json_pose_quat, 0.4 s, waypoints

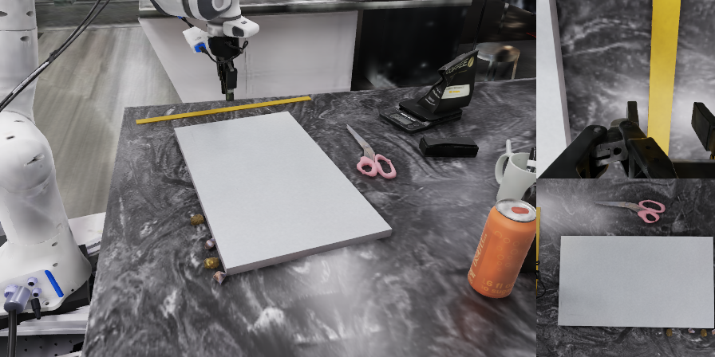R 487 351 52, 0 0 -100, 3 100 0, 48. Camera 192 -803 553, 28 78 -55, 94 -34 0
{"arm": {"position": [0.487, 0.351, 0.052], "rotation": [0.001, -0.015, -1.000, 0.001], "gripper": 0.048}}

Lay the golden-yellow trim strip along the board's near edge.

{"arm": {"position": [0.487, 0.351, 0.006], "rotation": [0.001, -0.014, -1.000, 0.000]}}
